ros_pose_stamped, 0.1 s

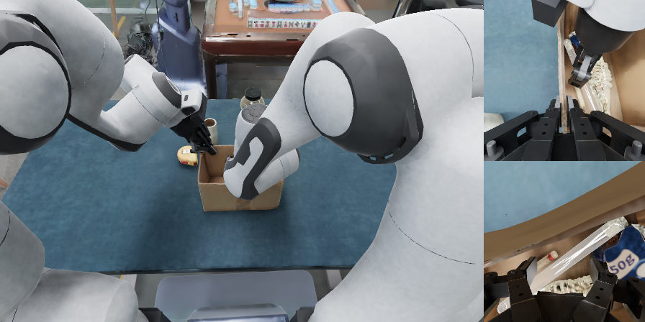R 431 -47 36, 14 5 -99, -38 -92 -10, 63. L 468 56 145, -1 -53 -85, -100 2 0, 6. Camera -85 -18 779, 62 -2 -78, -1 -100 2
right_pose: {position: {x: 0.4309, y: -0.0467, z: 0.0359}, orientation: {x: -0.978, y: 0.197, z: -0.063, w: 0.037}}
right_gripper: {position: 0.0626}
left_pose: {position: {x: 0.4684, y: 0.0561, z: 0.1446}, orientation: {x: 0.671, y: -0.687, z: 0.194, w: 0.198}}
left_gripper: {position: 0.0057}

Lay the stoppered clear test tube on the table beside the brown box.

right_pose: {position: {x: 0.4313, y: -0.0458, z: 0.0283}, orientation: {x: -0.977, y: 0.198, z: -0.064, w: 0.038}}
left_pose: {position: {x: 0.4684, y: 0.0561, z: 0.1445}, orientation: {x: 0.671, y: -0.687, z: 0.195, w: 0.197}}
left_gripper: {position: 0.0000}
